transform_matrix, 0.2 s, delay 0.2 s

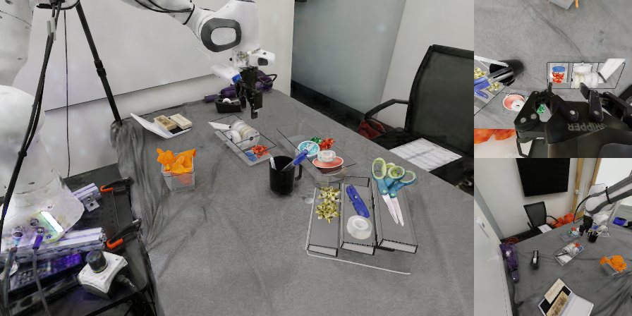R 649 51 193, 0 0 -100, -4 100 0, 67. Camera 246 -732 618, 33 75 -57, 89 -44 -7
matrix: -0.999 -0.035 -0.001 0.649 -0.035 0.999 0.000 0.051 0.001 0.000 -1.000 0.193; gripper: 0.067

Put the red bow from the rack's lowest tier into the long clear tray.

done
